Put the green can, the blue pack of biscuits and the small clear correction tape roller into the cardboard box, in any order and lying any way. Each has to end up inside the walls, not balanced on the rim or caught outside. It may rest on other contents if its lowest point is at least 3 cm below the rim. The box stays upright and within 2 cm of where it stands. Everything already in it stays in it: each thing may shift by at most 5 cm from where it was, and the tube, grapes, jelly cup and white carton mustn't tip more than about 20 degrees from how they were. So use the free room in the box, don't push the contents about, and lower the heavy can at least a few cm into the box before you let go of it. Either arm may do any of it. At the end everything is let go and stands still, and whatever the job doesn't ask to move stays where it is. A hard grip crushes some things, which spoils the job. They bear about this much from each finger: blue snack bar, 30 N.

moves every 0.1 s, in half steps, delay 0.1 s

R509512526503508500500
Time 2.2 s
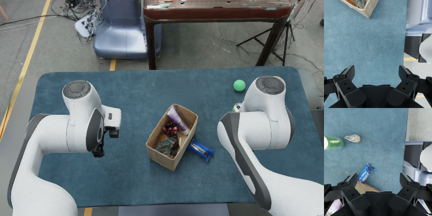C560 R569722342503600497505497400085e573636225 L447724338499600498503498400085e448636222

R516526553506516501500
R524538574506522501500
R529552585501526502500
R531560591496528501500
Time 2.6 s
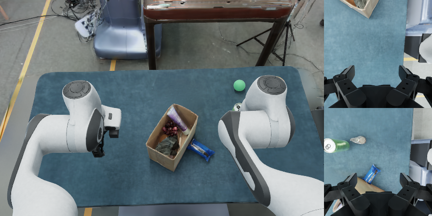C560 R570723347502600502499502400085e572635228 L447724338499600498503498400085e448636222

R530560597492528503500
R530558599492528503500
R529558602492528503500
R530556599494528502500
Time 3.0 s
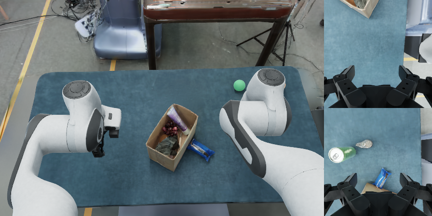C560 R574730359502600502487502401085e571630243 L447724338499600498503498400085e448636222

R530556599495530504500
R530558599495530504500
R530558597497528502500
R529560595497528502500
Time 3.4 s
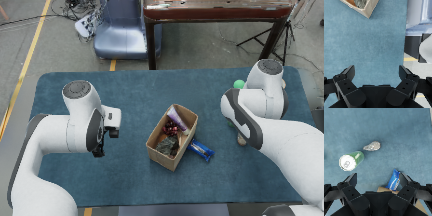C560 R578737372502600501474501404085e572629260 L447724338499600498503498400085e448636222

R528562593497528502500
R527560589497528502500
R521550571497522502500
R518548559497518502500
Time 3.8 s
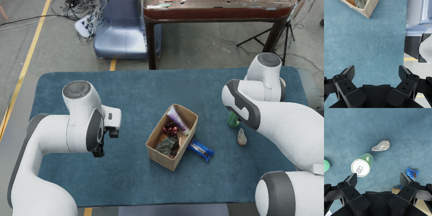C560 R582744383501600501462501407085e573630274 L447724338499600498503498400085e448636222

R513544549497516502500
R512540543500516503500
R511536539500514503500
R511534532500514503500
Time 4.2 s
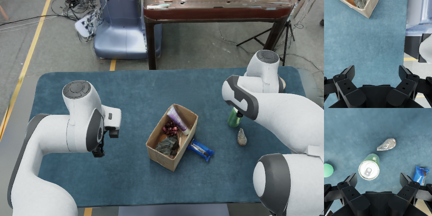C560 R583749390501600500456501410085e574632283 L447724338499600498503498400085e448636222

R508530529498512504500
R509528526498512504500
R506528525500510503500
R506528525500510503500
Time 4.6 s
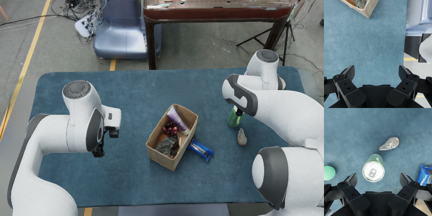C560 R585751392501600500453500412085e574633287 L447724338499600498503498400085e448636222

R505528524500510503500
R504522519500508503500
R503518515500506503500
R504516512500506503500
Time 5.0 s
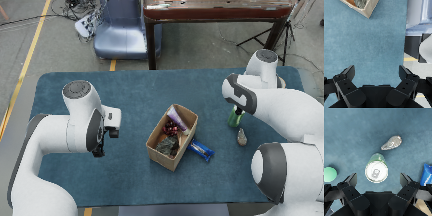C560 R585753394501600500451501413085e575634289 L447724338499600498503498400085e448636222

R503514510500506503500
R501512509500506503500
R501512509
R500510507
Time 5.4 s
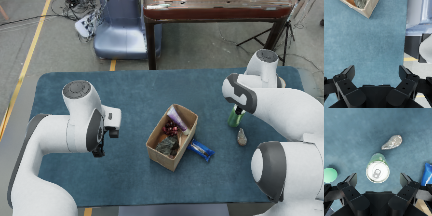C560 R585754395500600500449500414085e575635290 L447724338499600498503498400085e448636222

R501506504
hold
hold
R499496498
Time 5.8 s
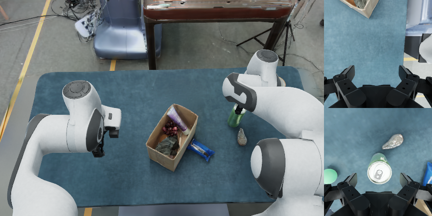C560 R586755396500600500448500414085e575635292 L447724338499600498503498400085e448636222

R498496497
R498496497
R498496497
R498496497
R498496497
R498496497
R498496497
R498526497500498500500
R499556498500496500500
R499564498
R499576498
R499576498
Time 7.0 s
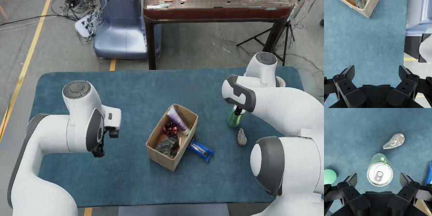C560 R586759396500600501448500414085e575636294 L447724338499600498503498400085e448636222

R500556500498496501460
R500536500498496501460
R500520500500496500460
R498510501500496500472
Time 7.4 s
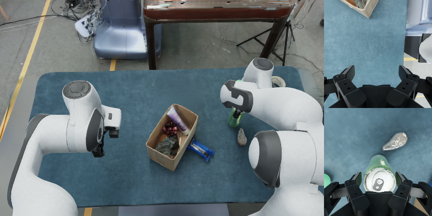C560 R586767396500600499448499414055e576638298 L447724338499600498503498400085e448636222

R498508501500496500485
R498508501500496500485
R498508501500496500485
R498508501
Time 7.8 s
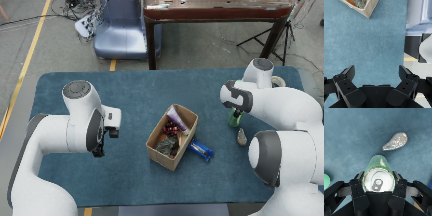C560 R586767396500600499449499414055e576638298 L447724338499600498503498400085e448636222

R498508501
R498508501
R498508501
R500508500
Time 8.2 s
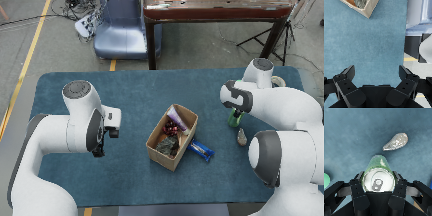C560 R586767396500600500450499413055e576638298 L447724338499600498503498400085e448636222

R500508500
R500480500
R500450500
R492406499
R484364494
R467328485
R472346481
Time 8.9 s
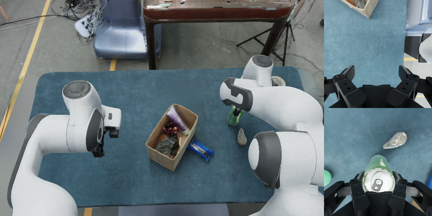C560 R584762397500600499451499413055e575637296 L447724338499600498503498400085e448636222

R461340469
R441350456
R424352449500506500490
R438380456500506500490
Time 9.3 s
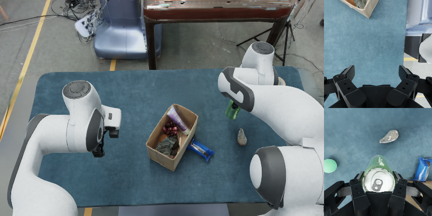C560 R577745395499600499452499412055e573633286 L447724338499600498503498400085e448636222

R428386451502506499490
R419390445499506498490
R415402440499508498490
R411406438499508498490
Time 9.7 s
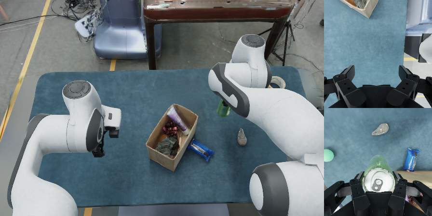C560 R565734392499600499453499412055e571631279 L447724338499600498503498400085e448636222

R418412441502508499490
R422420440502508499490
R427428439500508497490
R427434437500508497490
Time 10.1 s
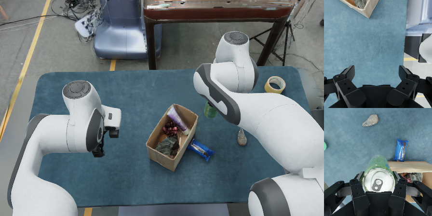C560 R550727387498600499453499412055e569630273 L447724338499600498503498400085e448636222

R426440435500506497490
R424446436500506497490
R433450437500508497490
R455454444502508496490
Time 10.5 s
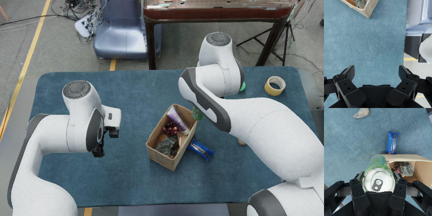C560 R536724382498600499453498412055e567629270 L447724338499600498503498400085e448636222

R468462449502508496490
R479468454502508496490
R484472457502508496490
R486472461502508496490
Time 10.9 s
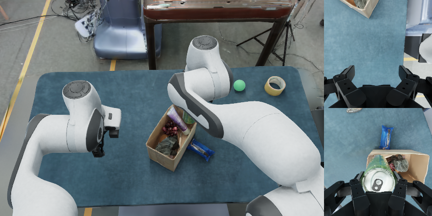C560 R527723378498600499453498412055e566629269 L447724338499600498503498400085e448636222

R490470463503508498490
R493470466503508498490
R495470469503508498490
R497470472505508496490
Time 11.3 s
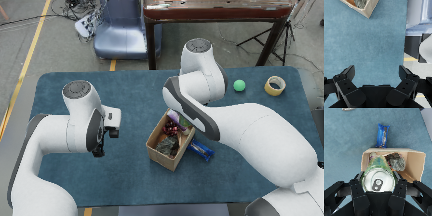C560 R523724376499600498453497412055e566629269 L447724338499600498503498400085e448636222

R497470472505508496490
R499470474505508496490
R504468478505508496490
R508468480506508498490
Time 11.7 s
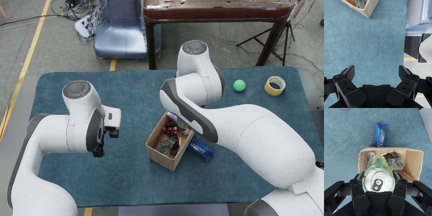C560 R521725375499600497453497412055e565629269 L447724338499600498503498400085e448636222

R512466482506508498490
R514466482506508498490
R516466481505508496490
R515466479503508498490
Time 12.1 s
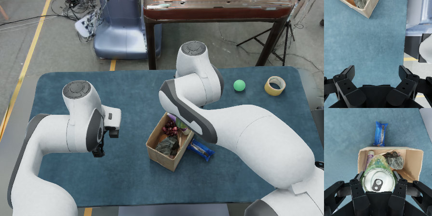C560 R520725375499600498453497412055e565629268 L447724338499600498503498400085e448636222

R516466481503506498490
R514470482
R512476486
R508486494
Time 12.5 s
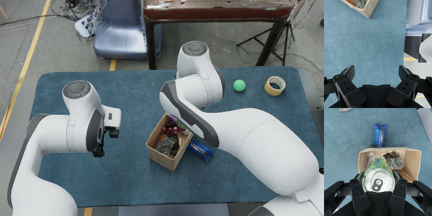C560 R521722373499600499450499413055e566629265 L447724338499600498503498400085e448636222

R504496499
R501504504
R499508506
R497506507
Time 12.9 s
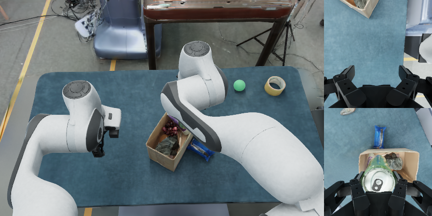C560 R523720371500600500450500414055e566629262 L447724338499600498503498400085e448636222

R495506506
R493504507
R493504507
R496504508
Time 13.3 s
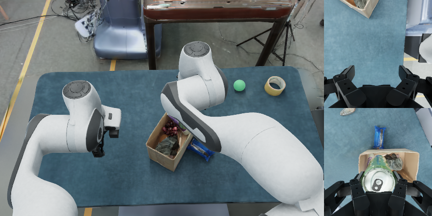C560 R523720371500600500450500414055e566629262 L447724338499600498503498400085e448636222

R496504508
R497502510
R497500510
R497498510
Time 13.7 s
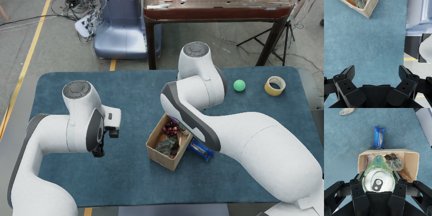C560 R523721371500600499450499414055e566629263 L447724338499600498503498400085e448636222

R497496507
R498496504
hold
hold
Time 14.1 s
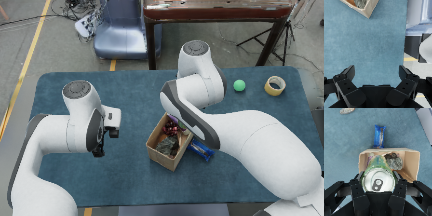C560 R522721372500600499450499414055e566629264 L447724338499600498503498400085e448636222

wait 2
R499530496
R498560494
R501588492
R505608486
R507614485
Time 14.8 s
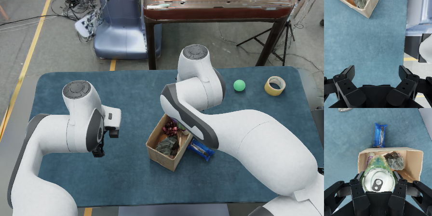C560 R522727373499600500450499413055e566629266 L447724338499600498503498400085e448636222

R505610486
R505606489
R504596492
R506572491
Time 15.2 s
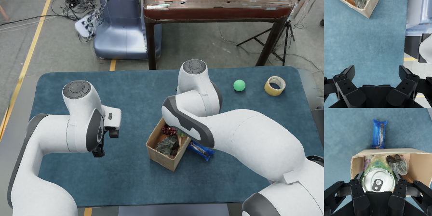C560 R522745372498600498450497414055e565630273 L447724338499600498503498400085e448636222

R507562493
R507552493504500495490
R509550491504500495490
R507548490503500493490
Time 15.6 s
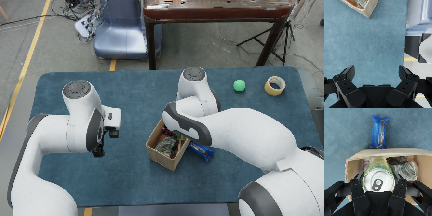C560 R522752372497600498450497414055e564631277 L447724338499600498503498400085e448636222

R506540488503500493490
R505536489503500493490
R504530492504500495490
R505526494505500494490
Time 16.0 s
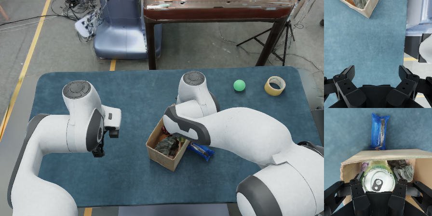C560 R522757372497600498450497414055e564632280 L447724338499600498503498400085e448636222

R505526494505500494490
R507528493504500492490
R507530493503500493490
R508528494503500493490
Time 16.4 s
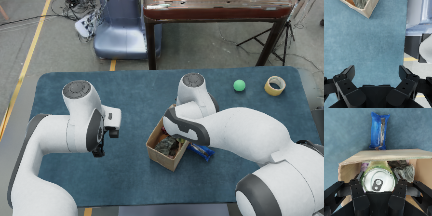C560 R522758372497600498450497414055e563632281 L447724338499600498503498400085e448636222

R508528494504500495490
R508526494504500495515
R508526494504500495515
R508524494504500495515
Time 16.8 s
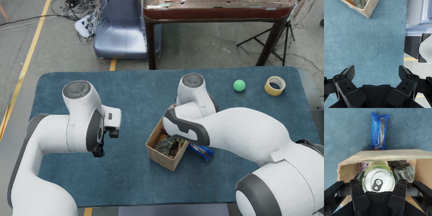C560 R522759372497600499450497414063e563632281 L447724338499600498503498400085e448636222

R510524493503500493507
R509520489
R506512488
R501504492
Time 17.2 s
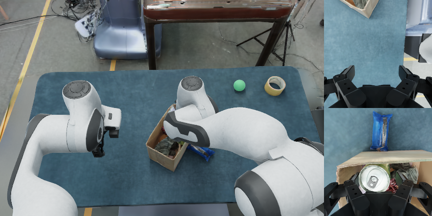C560 R523762372499600500450500414070e563632283 L447724338499600498503498400085e448636222

R499498496
R498496497
R498496497
R498496497
R498496497
R499496498
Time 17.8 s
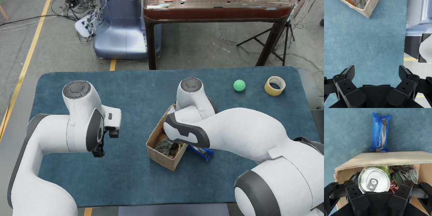C560 R523762371500600500450500414070e563632283 L447724338499600498503498400085e448636222

R500496497
R502496499
R502496499
R502496499
R502496499
R502496499
R502496499
R502496499
R502496499
R502496499
R502496499
R503476500 L529500506503504500500
R501456502 L558498512504508499500
R501436504 L587498519507512500500
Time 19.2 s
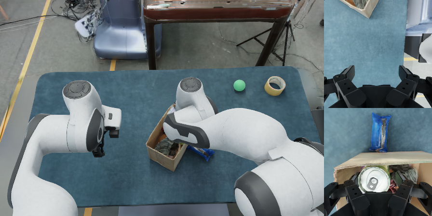C560 R523761371500600500450500413070e563632282 L447724339499600498502498400085e448636222

R497444507 L579498514504510499500
R515444507500506503500 L585500515502510499500
R533450505498510504500 L587504519500508497500
R551450505498516504500 L599506525500510497500
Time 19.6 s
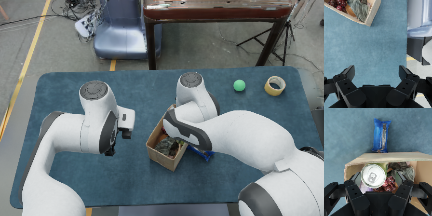C560 R524753371502600501449502414070e564631276 L458723340498600501495501400085e447636222

R542462507497514507500 L581508523499506498500
R555474505497516507500 L585512525496508498500
R567486501497520507500 L589514527496508498500
R585494498497522507500 L600516529495510496500
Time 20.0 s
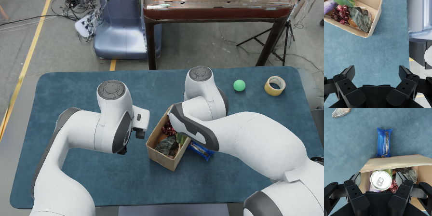C560 R532747372503600501443502418070e566630271 L469723342498600502489502401085e447635225

R572500497499518508500 L586516524496506498500
R575500495500520507500 L589518525496508498500
R577500494500520507500 L592520525496508498500
R585500495500522507500 L600522526496510495500
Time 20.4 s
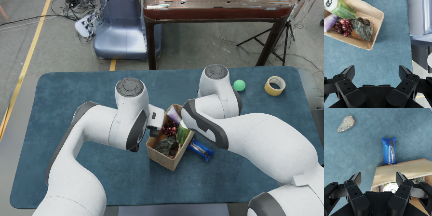C560 R546746372503600500435502424070e568629268 L481724345498600502483502402085e448633232

R569500497500518507500 L587520521495506496500
R573502499500518507500 L590524522495508496500
R576504500500518507500 L592526522496508498500
R588504499500520507500 L601530524496510498500
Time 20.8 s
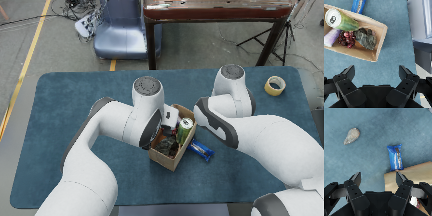C560 R556746372502600499428501431070e569629267 L491726347498600502478502402085e449631238

R572504497502516506500 L586526520496506498500
R576506500502516506500 L588532520495508496500
R579506500502516506500 L590534522495508496500
R589508500504518505500 L596540524496510498500
